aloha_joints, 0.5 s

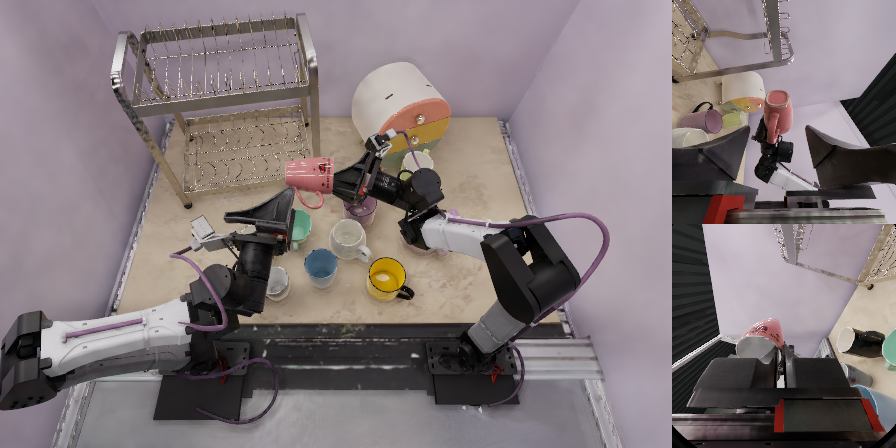R joints 30 96 47 68 -41 94, 297 28 299, 29 93 24, 23 17 -96, 6. L joints -69 48 26 41 -62 -67, 223 98 326, 98 -11 14, -15 -9 98, 89. Camera -114 10 858, 49 -1 -87, 0 -100 1
[-1.201, 0.839, 0.446, 0.718, -1.079, -1.177, 1.00, 0.519, 1.682, 0.819, 1.195, -0.718, 1.633, 0.07]

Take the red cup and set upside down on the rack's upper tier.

[-0.933, 1.030, 0.458, 0.923, -0.770, -1.194, 1.00, 0.520, 1.679, 0.818, 1.192, -0.714, 1.626, 0.00]
